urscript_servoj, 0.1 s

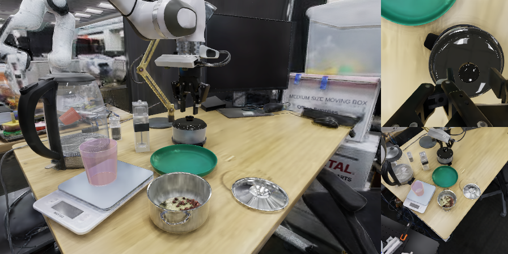R joints -3 51 -9 -69 9 119 -7, 750 -116 116, 0 0 -100, 12 99 0, 49. Camera 142 -441 290, 84 44 -32, 47 -88 3
servoj([-0.0458, 0.8917, -0.1587, -1.1968, 0.1540, 2.0841, -0.1197])
rq_move(114)

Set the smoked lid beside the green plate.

servoj([-0.0503, 0.9294, -0.1540, -1.1709, 0.1590, 2.0991, -0.1215])
